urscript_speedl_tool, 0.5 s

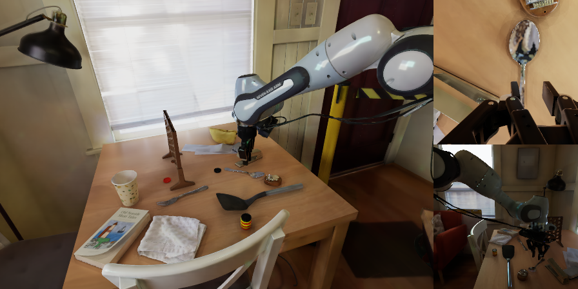R 97 513 811, 1 100 1, -44 1 -90, 33. Camera 584, -3 47 88, 100 6 0

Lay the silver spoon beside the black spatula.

speedl(in_tool([0.000, -0.003, 0.077, 0.00, 0.00, 0.00]), a=5)
rq_move(158)
